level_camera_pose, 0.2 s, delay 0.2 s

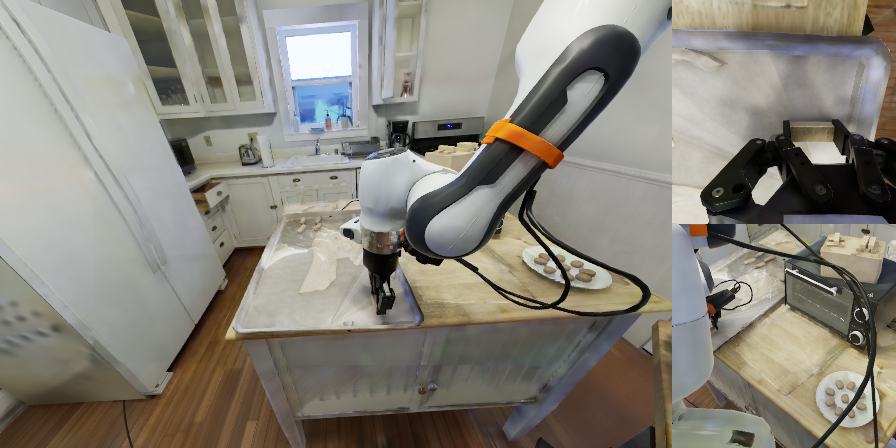R 75 404 353, -1 100 0, 8 0 -100, 48. Camera 428, -3 47 88, 100 7 0
R519601338499600500508500400048

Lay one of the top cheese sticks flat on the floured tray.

R518602339499600500508500400009
